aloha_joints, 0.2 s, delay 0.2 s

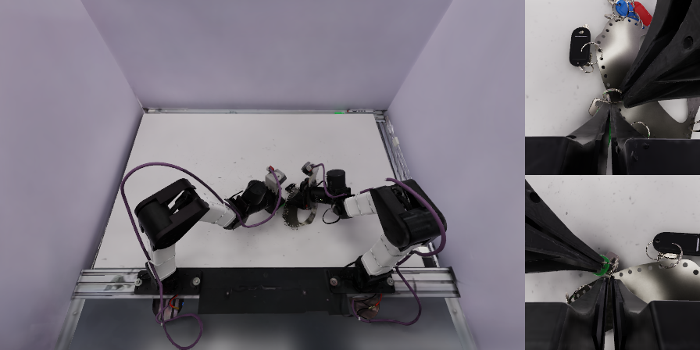R joints 15 97 27 33 -47 3, 276 -100 32, 33 84 -42, 70 -52 -49, 2. L joints -51 109 43 42 4 -16, 276 -67 36, 52 -74 -43, -71 -65 27, 3. Camera -110 11 854, 52 -1 -86, -1 -100 0
[-0.887, 1.910, 0.742, 0.730, 0.068, -0.281, 0.04, 0.263, 1.701, 0.467, 0.583, -0.813, 0.059, 0.03]

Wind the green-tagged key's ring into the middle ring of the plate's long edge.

[-0.889, 1.927, 0.762, 0.716, 0.063, -0.277, 0.00, 0.263, 1.699, 0.467, 0.584, -0.815, 0.063, 0.00]
